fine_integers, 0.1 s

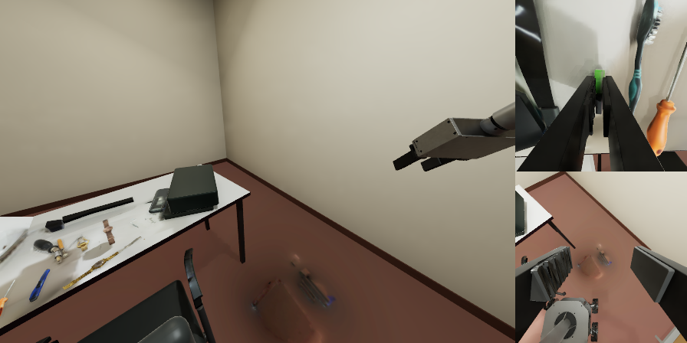R 545 -442 461, 65 3 -76, 0 -100 -4, 72. L 391 939 24, 7 7 -99, 66 -75 -1, 8. Base. Camera 121 0 648, 90 0 -44, 0 -100 0
54517,-44243,46128,-29123,184,-10708,7200,39121,93893,2437,-29012,-10871,-1436,772,0,0,0

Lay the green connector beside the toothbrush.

54504,-44257,46130,-29133,175,-10707,7122,39137,93890,2090,-29014,-10873,-1436,0,-1,-3,0
